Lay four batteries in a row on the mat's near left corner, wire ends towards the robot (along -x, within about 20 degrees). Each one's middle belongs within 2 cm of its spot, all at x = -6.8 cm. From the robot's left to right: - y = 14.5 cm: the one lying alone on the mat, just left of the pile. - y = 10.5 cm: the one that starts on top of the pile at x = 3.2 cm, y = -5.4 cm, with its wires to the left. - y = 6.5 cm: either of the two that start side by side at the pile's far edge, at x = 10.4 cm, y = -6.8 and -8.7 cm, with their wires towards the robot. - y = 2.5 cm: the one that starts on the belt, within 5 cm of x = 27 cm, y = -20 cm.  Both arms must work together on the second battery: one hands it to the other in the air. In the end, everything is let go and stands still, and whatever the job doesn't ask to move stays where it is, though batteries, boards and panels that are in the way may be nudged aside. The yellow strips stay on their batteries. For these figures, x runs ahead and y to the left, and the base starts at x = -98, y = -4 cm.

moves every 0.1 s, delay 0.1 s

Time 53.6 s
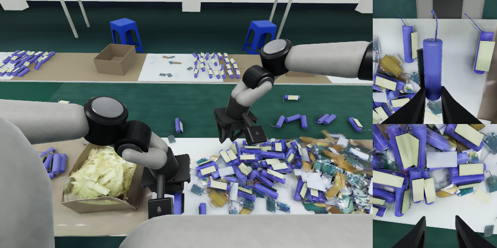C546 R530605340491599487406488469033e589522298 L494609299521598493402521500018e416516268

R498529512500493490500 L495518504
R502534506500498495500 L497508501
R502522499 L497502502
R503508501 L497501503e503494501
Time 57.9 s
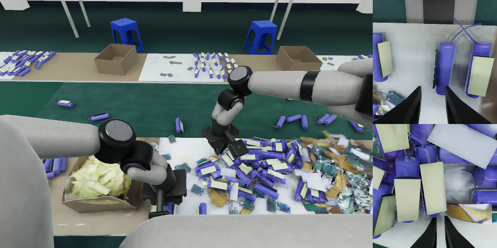C546 R527625343505599486409499458009e578535306 L491619300518598492402518499027e418519272

R497456501502501499500 L472457510501502506500
R496460493502502499500 L461456510501504508500
R489475476504508499500 L454454513501505510500
R479485461506513500500 L452455513501504510500
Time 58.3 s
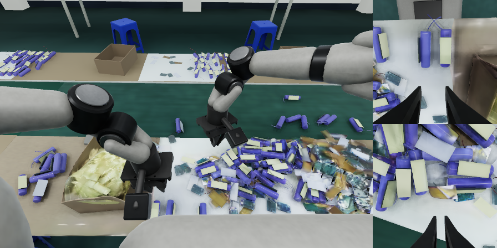C546 R522611340504599487408498460009e578525304 L481603302510599491401511504027e417509263

R473492447505514500500 L460463513502503508500
R473494448506516500500 L469471509501502506500
R473494449507516500500 L483484505501501504500
R471495446506515500500 L493492505
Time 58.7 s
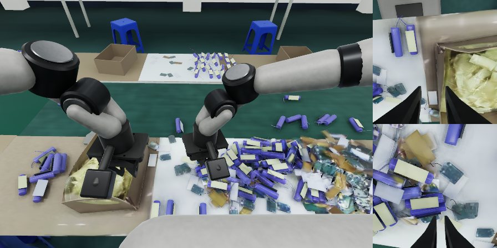C546 R510609318501600493402499480009e583517299 L467591305500600490400501509027e418503256

R474499453505513500500 L498497502
R477503459504512500500 L498498502
R485514477503506500500 L498498502
R493524490 L498498502
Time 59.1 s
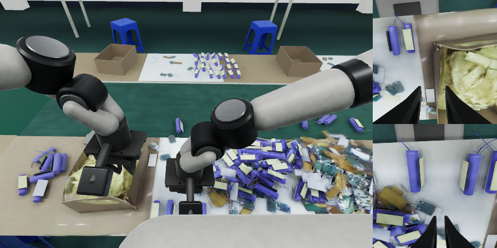C546 R501610300500600499400500500009e582516299 L467590305500600491400500509027e418502255

R498518502 L498498502
R498506503 L498498501
R496498503 L499498501
R496498504
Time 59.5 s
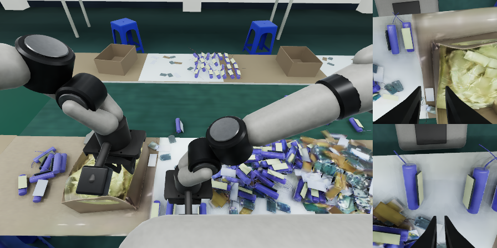C546 R502616298502600499400502500009e580520301 L466590305499600491400500509027e418502255

R496498504
R496498504
R497498503
R499499502
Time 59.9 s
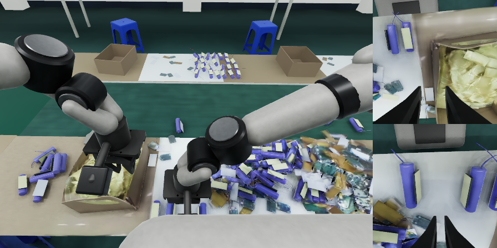C546 R501616299501600500400501500009e579520301 L466590305499600491400500509027e418502255

hold
hold
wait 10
R506494509500500500524
R512489518500500500524
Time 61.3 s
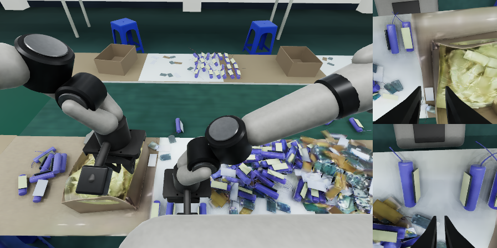C546 R500615299500600500400500499013e580519301 L466590305499600492400500509027e418502255

R523483534499499500515
R532481544499497499500
R536487552497489498500
R537495550494480497500
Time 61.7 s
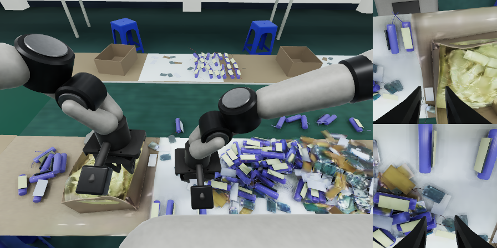C546 R508610313500600498400500492031e584516298 L466590306499600492400500509027e418502255

R536499551492475497500
R534503547491473498500
R524510535493480499500
R518517526496489499500
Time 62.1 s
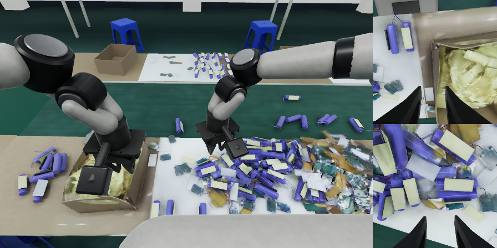C546 R523609335505599491408501460031e582520301 L466590306499600492400500509027e418502255

R512521516497494500500
R510522514
R506513507
R502505499
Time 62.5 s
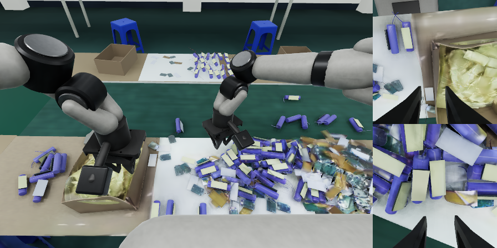C546 R529617343507599489411501454031e579528305 L466590306499600492400500509027e418502255

R498498498
R499497499
R499497499
R499498499
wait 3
R500506498500498500500
R500513496500496499500
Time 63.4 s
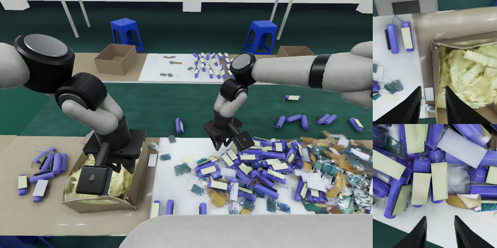C546 R529618343507599488412500453032e579530305 L466590306499600492400500509027e418502255

R500517495500497500500
R499517494
R501515496
R501513497
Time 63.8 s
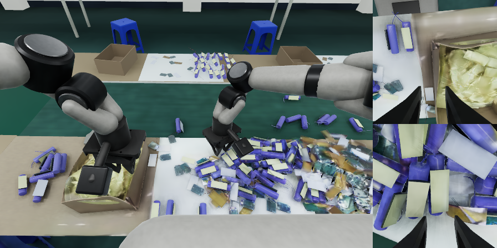C546 R529623341508599488413501450032e579534305 L466590306499600492400500509027e418502255

R502509496
R504506494
R505504491
R506504489
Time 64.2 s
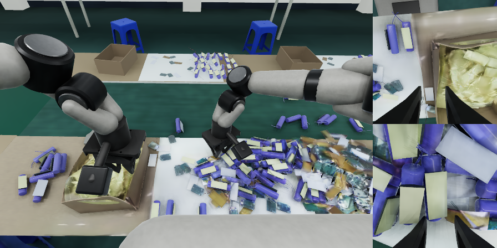C546 R529625340507599490413501450032e580535305 L466590306499600492400500509027e418502255

R506504490
R506504492
R505504493498500499495
R505504493498500499495
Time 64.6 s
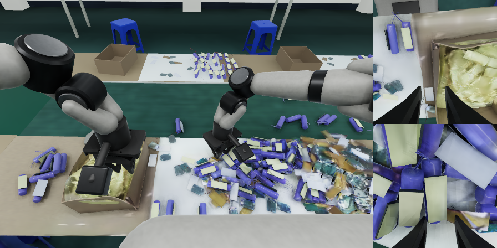C546 R529625340506599490413501450032e581535304 L466590306499600492400500509027e418502255

R504504493498500499491
R503504493498500499491
R502503494498500500491
R501503494498500500491
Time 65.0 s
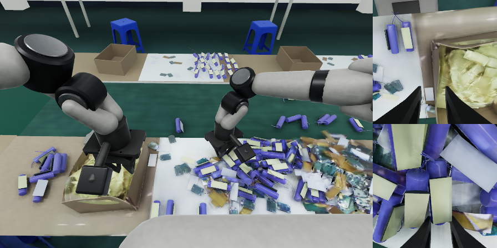C546 R530625340507599490413502450021e581535304 L466590306499600492400500509027e418502255

R501503494498500500491
R500503494498500500495
R500503494498500500492
R500503494498500500495
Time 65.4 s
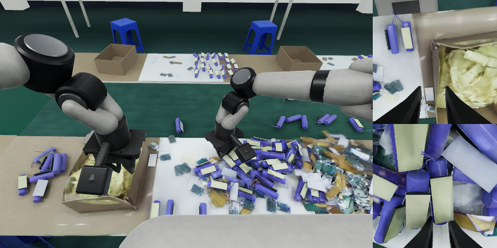C546 R531626340507599490413502451017e582535304 L466590306499600492400500509027e418502255

R500502494498500500495
R494500499498500500495
R488497504498500500505
R487484505
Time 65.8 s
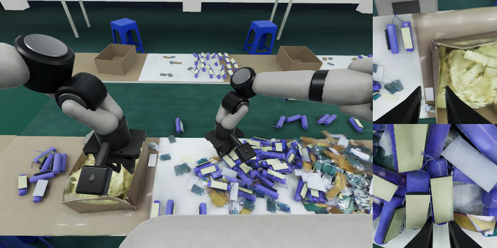C546 R531626340508599488413501451017e581534304 L466590306499600492400500509027e418502255

R487472505
R487460500
R490454500503501501500
R484464486505507500500
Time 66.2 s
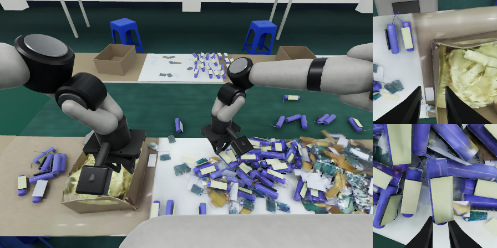C546 R526617337506599485413497451017e579528304 L466590306499600492400500509027e418502255

R481477474507514499500
R473486459507517500500
R468489455507519500500
R467490454507520500500
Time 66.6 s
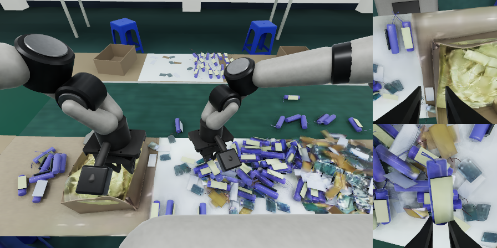C546 R515610323502599490405499468017e582518300 L466590306499600492400500509027e418502255

R466491453507520500500
R470496458507517500500
R473501463506514500500
R483512480504508500500
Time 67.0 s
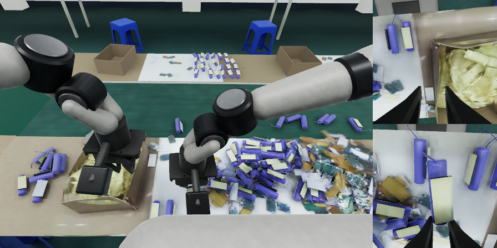C546 R502609304499600497400499496017e582515299 L466590306499600492400500509027e418502255

R492521492
R499516504
R498504507
R495496506
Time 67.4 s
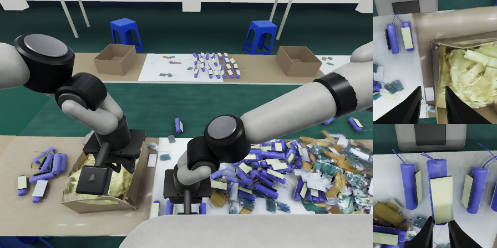C546 R501616299501600498400501500017e579519301 L466590306499600492400500509027e418502255

R495496506
R496496506
R498497504
R499498503
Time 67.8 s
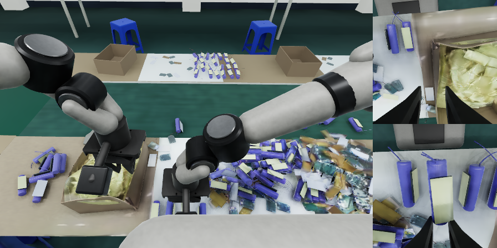C546 R500616300501600499400501500017e578519301 L466590306499600492400500509027e418502255

R499498502
R499499501
R500499501
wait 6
R502507504499503500500
R503514509497506500500
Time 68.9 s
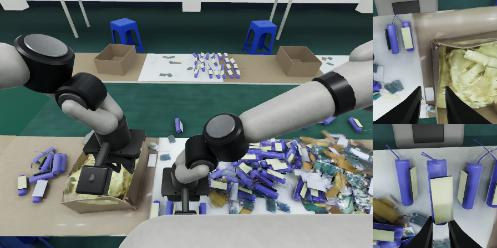C546 R500616300500600500400500500017e578520302 L466590306499600492400500509027e418502255

R503518506497505499500
R500516501498502500500
R498515496
R501516497
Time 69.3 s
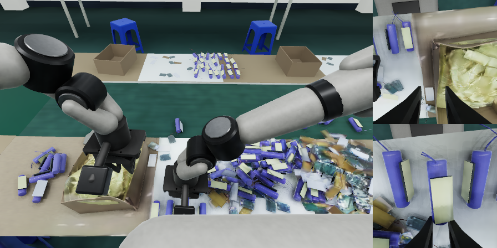C546 R500622304500600498400500505017e578524303 L466590306499600492400500509027e418502255

R501510497
R500504497
R500501498
hold
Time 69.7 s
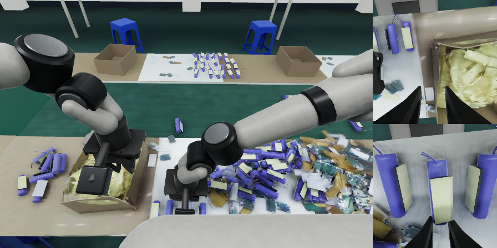C546 R500625303500600498400500505017e577526303 L466590306499600492400500509027e418502255

R500501498
R500501498
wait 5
R501499499499500500514
R501499499499500500507
hold
hold
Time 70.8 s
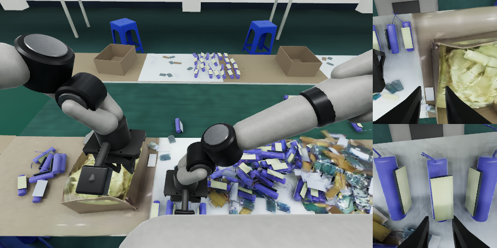C546 R500625303500600497400500505026e577526303 L466590306499600492400500509027e418502255

hold
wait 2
R500486500
R500473500
R505462501
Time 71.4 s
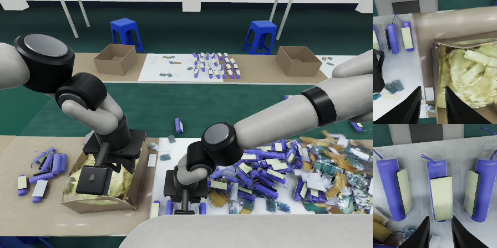C546 R499623302499600496400499505025e578525302 L466590306499600492400500509027e418502255

R514462503501501499500
R537466505502502498500
R553468508502502498500
R562469511502503498500
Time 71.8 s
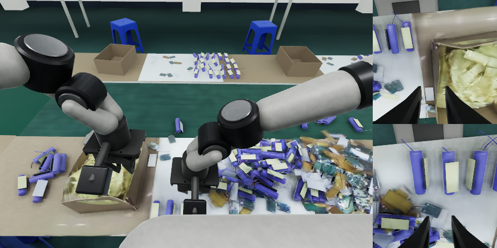C546 R507609303499600497400499505025e586514295 L466590306499600492400500509027e418502255

R563470510502503499500
R549475507502502500500
R538480507502502500500
R519489503
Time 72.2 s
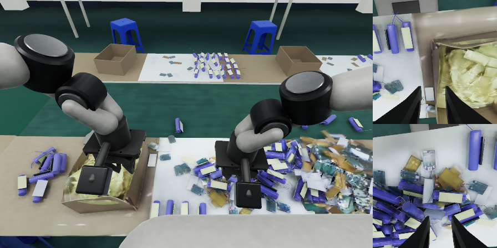C546 R529600306500600498400501508025e599503277 L466590306499600492400500509027e418502255

R507495501
R500498500
R499498499
R499498499
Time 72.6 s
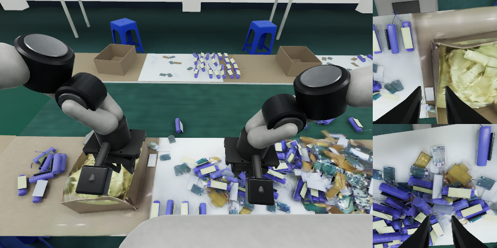C546 R533598307500600499400501509025e601502273 L466590306499600492400500509027e418502255

R499498499
hold
hold
hold
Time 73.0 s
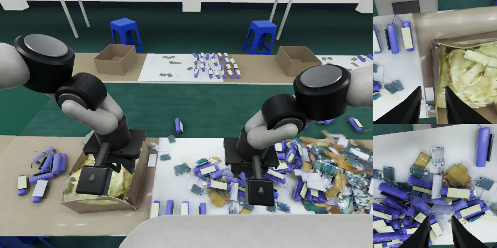C546 R533598307500600499400500508025e601502273 L466590306499600492400500509027e418502255

hold
hold
hold
hold
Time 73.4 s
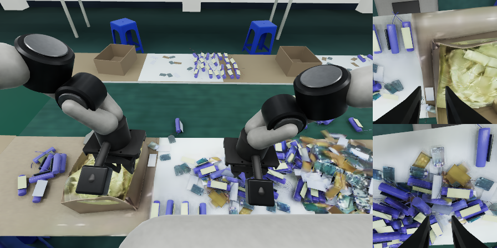C546 R533598307500600499400500508025e601502273 L466590306499600492400500509027e418502255

hold
hold
hold
hold
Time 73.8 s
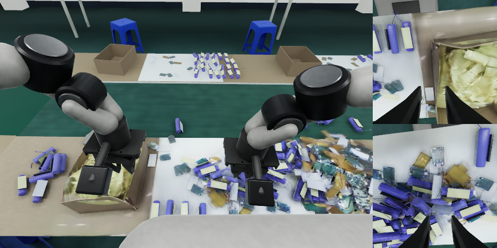C546 R533598307500600499400500508025e601502273 L466590306499600492400500509027e418502255

hold
hold
hold
hold
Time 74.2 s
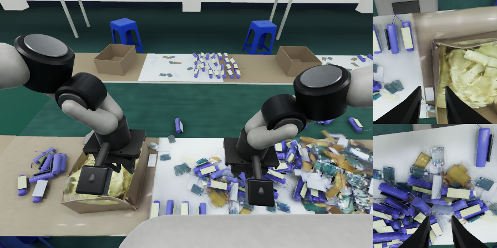C546 R533598307500600499400500508025e601502273 L466590306499600492400500509027e418502255

done
